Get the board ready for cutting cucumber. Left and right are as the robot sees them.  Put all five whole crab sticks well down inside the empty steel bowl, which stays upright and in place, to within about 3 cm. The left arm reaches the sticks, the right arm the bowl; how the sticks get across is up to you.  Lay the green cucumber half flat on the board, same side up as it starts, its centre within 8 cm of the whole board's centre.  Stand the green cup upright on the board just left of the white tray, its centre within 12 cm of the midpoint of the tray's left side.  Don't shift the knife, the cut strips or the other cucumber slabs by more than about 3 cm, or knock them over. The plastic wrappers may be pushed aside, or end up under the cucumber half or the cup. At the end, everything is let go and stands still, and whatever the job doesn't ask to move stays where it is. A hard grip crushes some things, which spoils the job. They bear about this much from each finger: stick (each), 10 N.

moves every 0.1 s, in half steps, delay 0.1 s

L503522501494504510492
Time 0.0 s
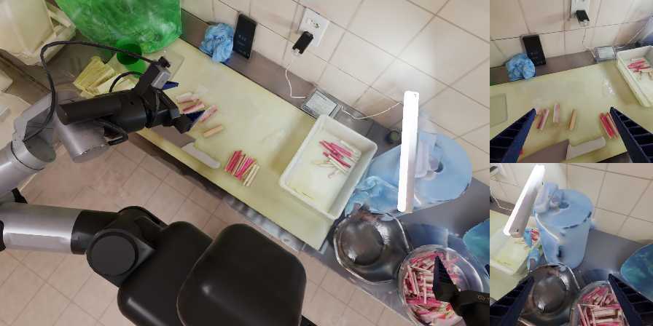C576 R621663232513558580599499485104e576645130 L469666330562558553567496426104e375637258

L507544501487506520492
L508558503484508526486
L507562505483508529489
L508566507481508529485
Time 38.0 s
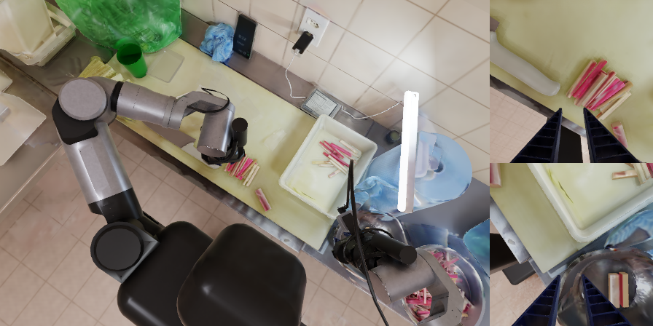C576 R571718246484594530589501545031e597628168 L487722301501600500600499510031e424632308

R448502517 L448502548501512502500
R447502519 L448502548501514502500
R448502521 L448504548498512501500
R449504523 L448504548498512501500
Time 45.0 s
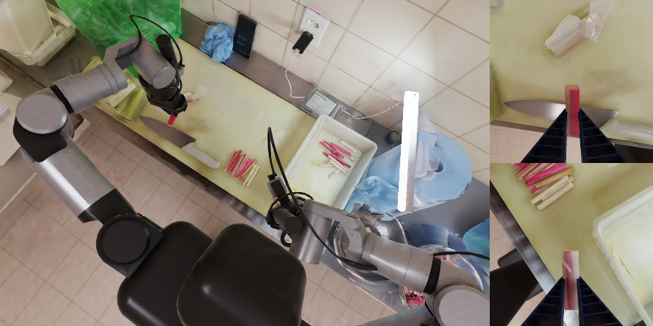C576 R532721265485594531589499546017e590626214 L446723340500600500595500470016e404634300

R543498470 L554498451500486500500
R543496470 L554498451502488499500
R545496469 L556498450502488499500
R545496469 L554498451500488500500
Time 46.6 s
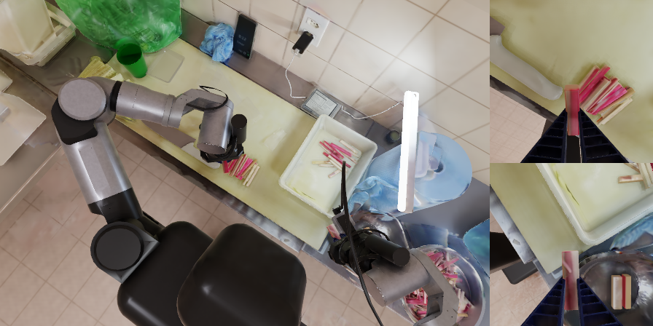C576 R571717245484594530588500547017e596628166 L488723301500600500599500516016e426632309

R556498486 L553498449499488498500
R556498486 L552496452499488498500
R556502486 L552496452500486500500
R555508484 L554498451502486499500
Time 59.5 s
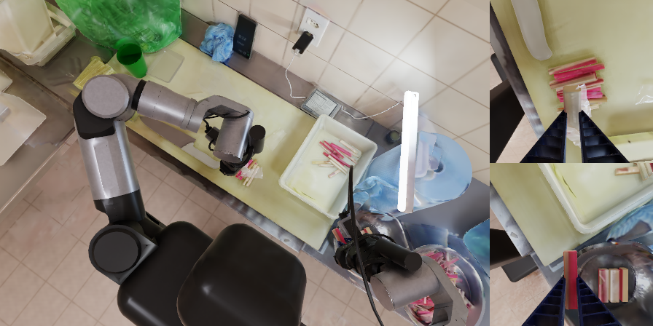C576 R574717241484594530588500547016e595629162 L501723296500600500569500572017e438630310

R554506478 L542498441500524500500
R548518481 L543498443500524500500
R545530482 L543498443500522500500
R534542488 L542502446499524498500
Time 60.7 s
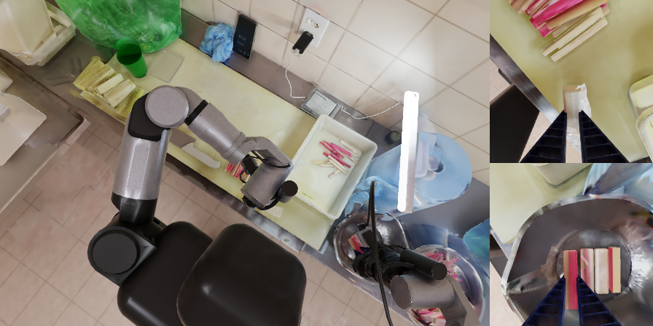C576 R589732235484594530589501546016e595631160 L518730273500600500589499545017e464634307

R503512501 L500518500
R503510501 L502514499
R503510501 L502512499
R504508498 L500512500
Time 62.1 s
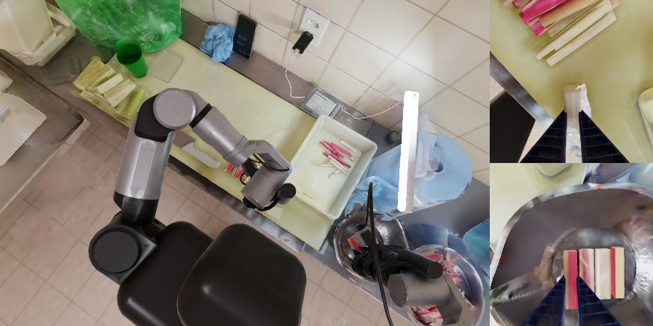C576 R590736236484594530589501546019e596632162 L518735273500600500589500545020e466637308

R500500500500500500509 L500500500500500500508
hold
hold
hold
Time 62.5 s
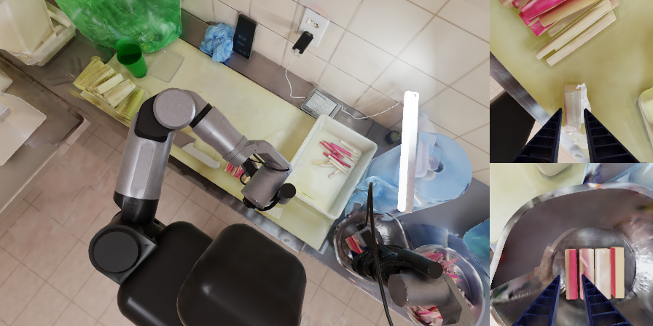C576 R590736236484594530589501546031e596632161 L518735273500600500589500545031e466637308

R497490499 L500478500
R497480499 L500456500
R495468503 L496440506
R493460504 L489436510
R491458504 L474448524504506500505
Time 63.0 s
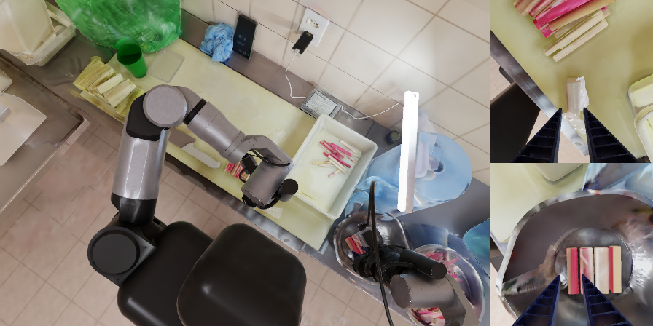C576 R590732235484594530589501546031e595631160 L517726273500600500589500546031e462633307

R490458503 L462462536509510500505
R488460504 L451476542510510502507
R487462506 L451484542510508502505
R479464508 L449490545510508502506
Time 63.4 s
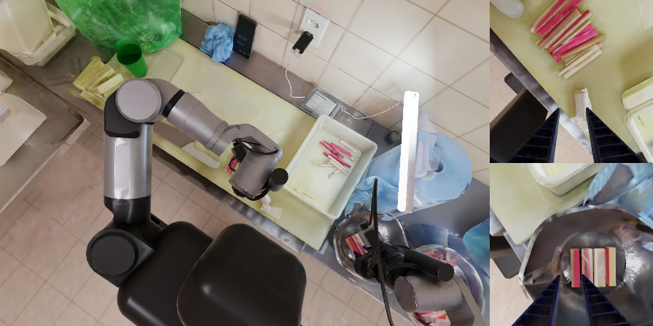C576 R588724236484594530589501545031e594630157 L509719281500600506591498541039e453628308

R474466511 L447490546510510502500
R469474513 L448490544511508504506
R467482514 L448490544509508505505
R464490513 L449490545508510503507
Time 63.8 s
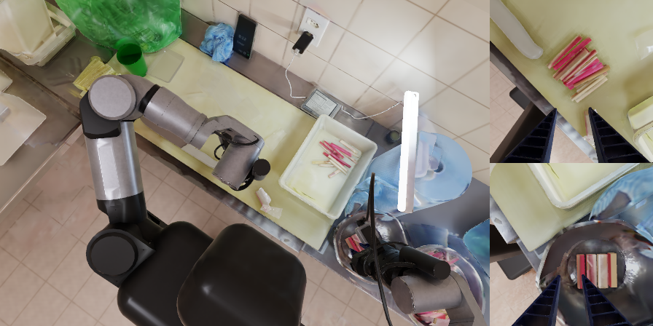C576 R582718238484594530589501545031e593629158 L499717291499599513594497535046e441626308

R463494516 L447490546510508502505
R461496517 L446492544510508502506
R461498517 L448492544508508503505
R461500517 L448490544508508503507
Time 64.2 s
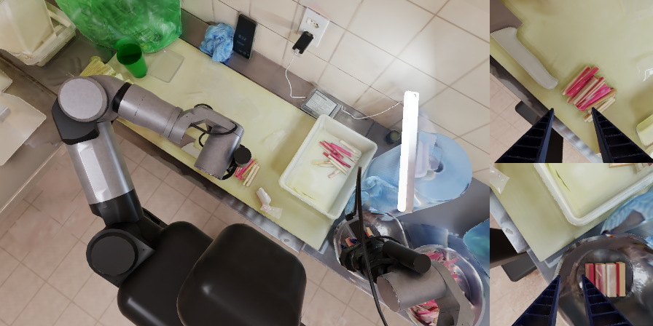C576 R574717241484594530589501545031e595629163 L487715302499598520596495528055e427626306

R461500517 L448490544510508502505
R461500517 L448492544508506503506
R462500519 L447492542508508503500
R462502519 L448490544510508502506
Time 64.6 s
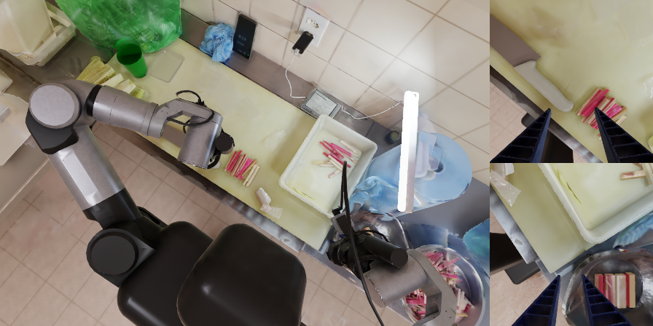C576 R568718244484594530589501545031e597628168 L478713311499596526597495522063e416626303

R462502519 L447492542509508505505
R462502519 L448492544509506505507
R462502519 L448490544508506503505
R464502518 L448490544508508503506
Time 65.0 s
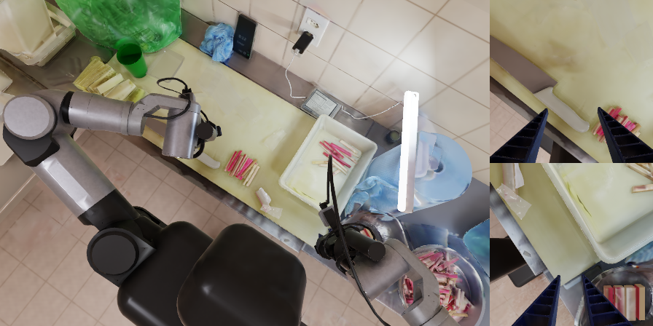C576 R560719248484594530589501545031e598628176 L468711321499594533599495516071e405627298

R464502518 L451492544509506500500
R463502520 L451492544509506500506
R463502520 L449490545508506503505
R465502519 L451490544508506503507
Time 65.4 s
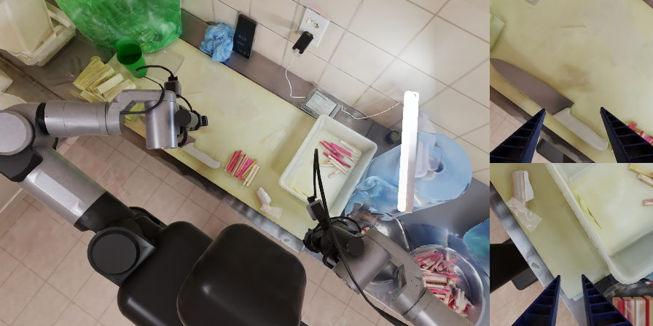C576 R553720252484594530589501545031e598627186 L457709330500592539599496510078e395629290

R466502521 L451490546509506500505
R466502521 L449490545509506500506
R466502521 L449490545510506502500
R466502521 L449492545508506503506
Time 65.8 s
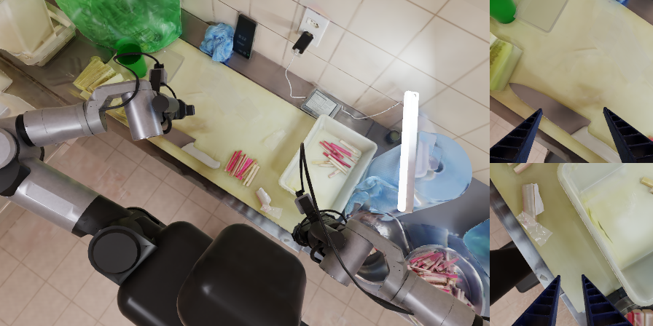C576 R546721256484594530589501545031e597627196 L447706340502589546600496503086e388631283

R467502523 L449492545507506501505
R467502523 L448490548509506500507
R469502522 L448490548510506502505
R469504522 L450492547510506502506
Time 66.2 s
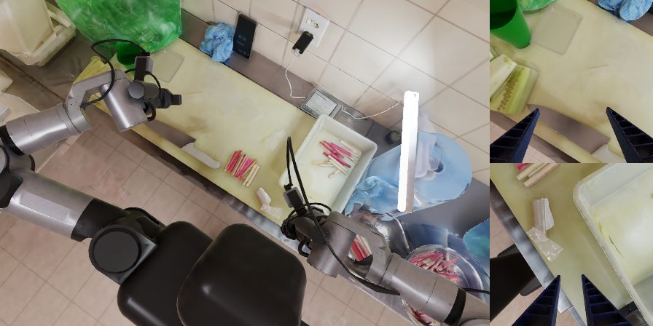C576 R538721261484594530589501545031e595627205 L437705350504586551600498497095e384632277

R469504522 L449494545508506503500
R468502520 L447494546507506501506
R468502520 L450494547507504501500
R469502522 L449496550
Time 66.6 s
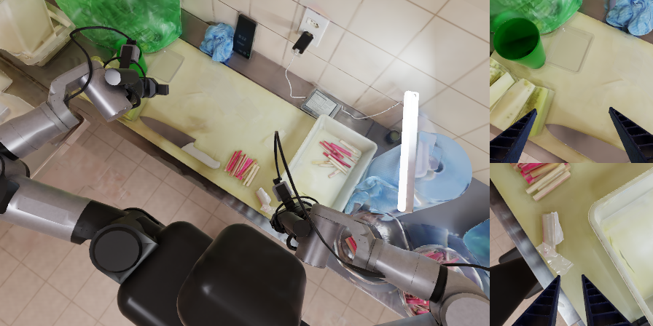C576 R531723265484594530589501546031e591628215 L427703360506582556600499491102e382633274

R469502522 L451496549
R467502523 L451496549
R469502522 L452498548
R482500513 L470500530
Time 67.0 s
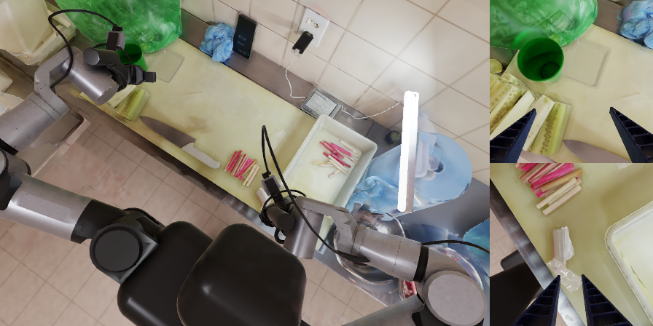C576 R524724269484594530589501546031e586628223 L417702371506582557600500490103e383633276

R486500512 L475500526
R482500513 L476500528
R482500513 L471498528
R489500510 L481500520
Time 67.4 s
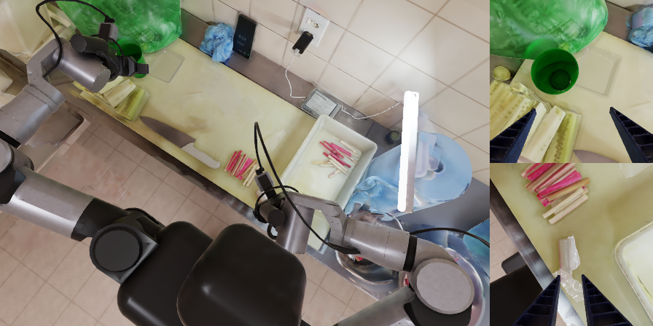C576 R521724271484594530589501546031e583629227 L411702377505582557600500491103e385633279

R493500508 L486500516
R492498506 L487500513
R494498505 L488498512
R496498504 L492500511
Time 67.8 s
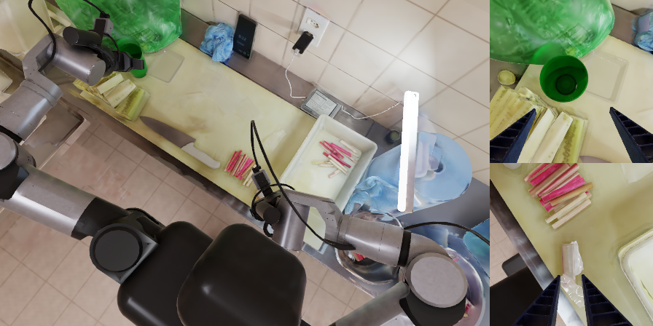C576 R519725272484594530589501546031e581629229 L408702380505582557600500491103e386633280

R496498504 L493500508
R496498504 L495500507
R497498504 L495498507
R497498504 L495498507
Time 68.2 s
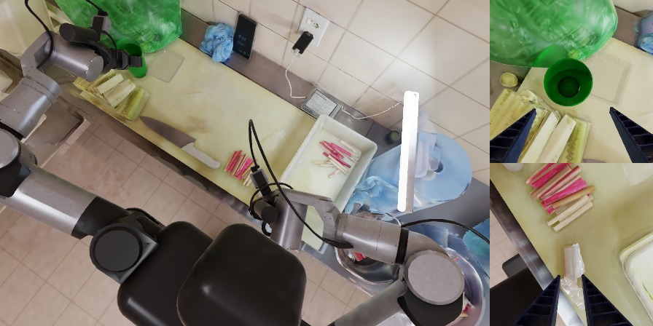C576 R518725273484594530589501546031e580629230 L407702382505582557600500491103e386632282

R497498504 L494500505
hold
hold
hold
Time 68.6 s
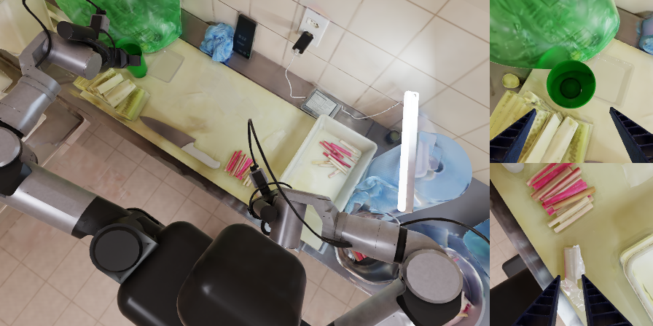C576 R517724274484594530589501546031e580629230 L406702382505582557600500491103e387632283

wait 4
R500510500 L500512513
R500520500 L499524525
R499528498 L494534528
R499530498 L492536529
R501530497 L495538525
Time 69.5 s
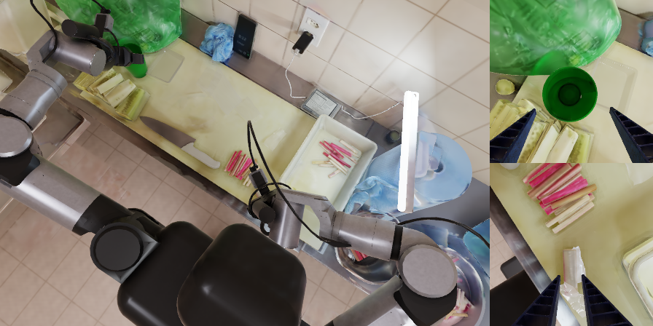C576 R517728274484594530589500546031e580631232 L406707388506582557600499491103e391632287

R501530497 L496538524
R499526498 L495536522
R499524498 L495532521
R499514498500500500495 L494518510500500500495
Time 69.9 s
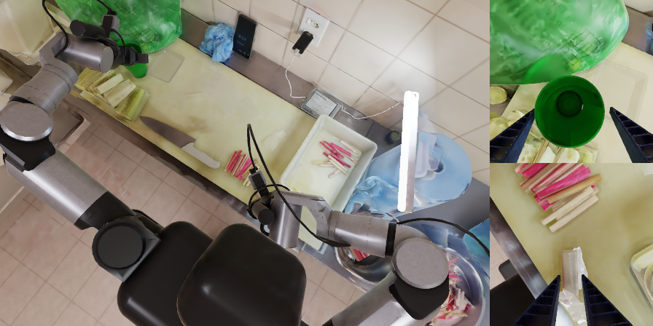C576 R517734274484594530589500546031e580635233 L407715393506582557600499491103e396633293

R501506497500500500495 L494506501500500500495
R501502497500500500495e504510500 L493502499500500500495
R500502496500500500495e504510500 L496502500500500500495
R499502498500500500495 L496500500500498500495
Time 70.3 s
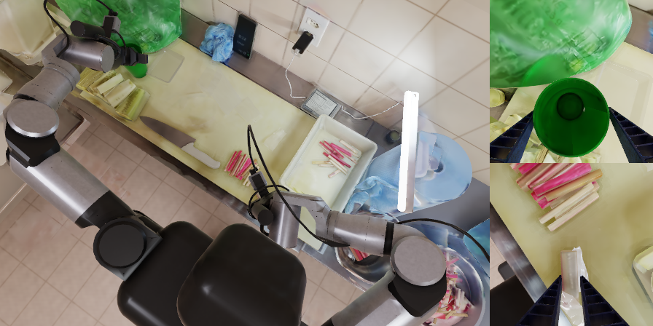C576 R517735274484594530589500545024e580636234 L406716394506582557600499490095e397634294

R500502500500500500495 L497500499500498500495
R500500500500500500495 L499500498498500501495
R500500500500500500495 L501502497498500501495
R500500500500500500495 L501500502500500500495
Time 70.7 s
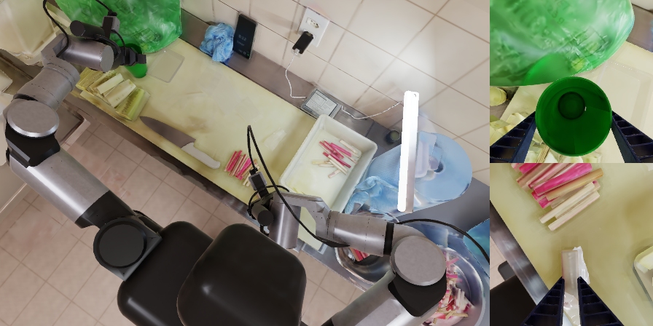C576 R517735273484594530589500545018e580637233 L406716393506582557600499491089e397634294

L503500501500500500495
L500500500500500500495
L500500500500500500495
R500500500500500500508 L500500500500500500495
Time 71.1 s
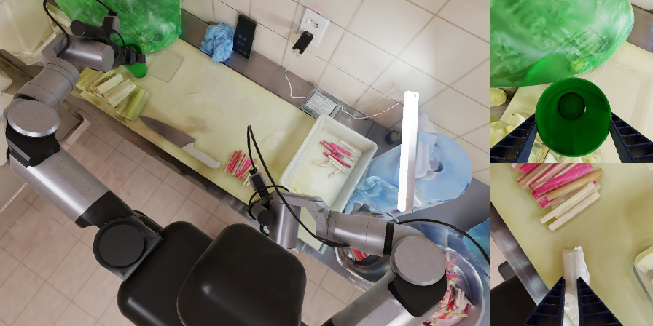C576 R517735273484594530589500545017e580637233 L406716394506582557600499491084e397634294

L500500500500500500495
R500488500 L500486500500500500508
R500474500 L500470500
R499456503 L501450502
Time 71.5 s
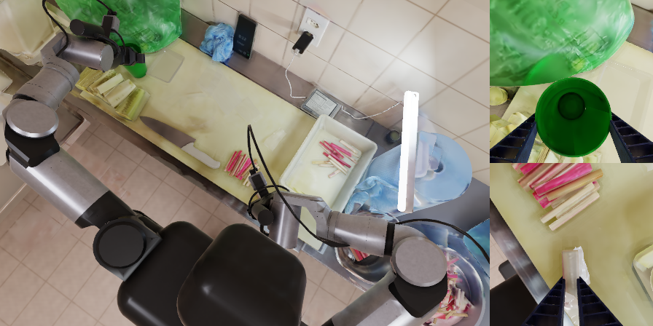C576 R517733273484594530589500545017e580636233 L406715393505582557600500491084e397634294

R498446501 L503440501
R499452503 L502444504
R501462502 L502456504
R500480500 L499476503
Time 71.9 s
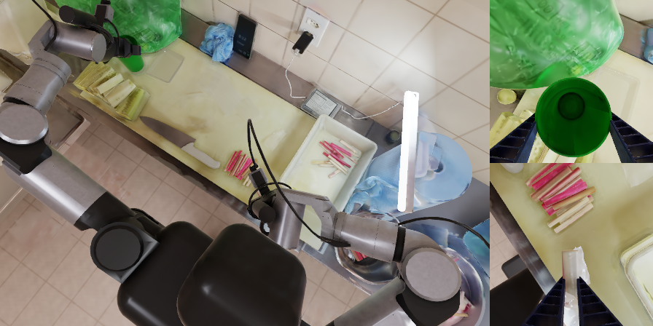C576 R517724273484594530589500545017e580630231 L406704393506582557600499491084e395632292

R498494501 L499492503
hold
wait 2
R510498493 L518498487500504500500
R522498485 L536496473500508500500
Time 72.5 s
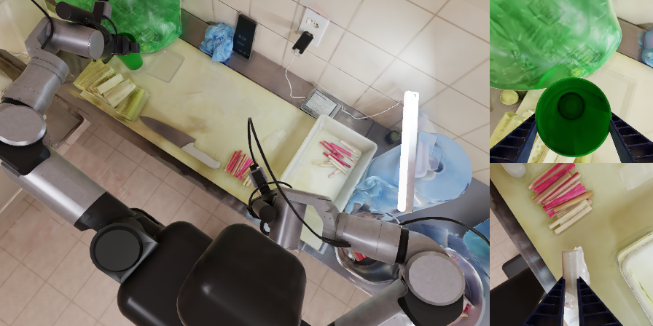C576 R517722273484594530589500545017e581629229 L406703393506582557600500491084e395632291

R532496480 L556496464500512500500
R535498476 L561498461500514500500
R537498475 L564498457499514498500
R537498475 L561496456499512498500
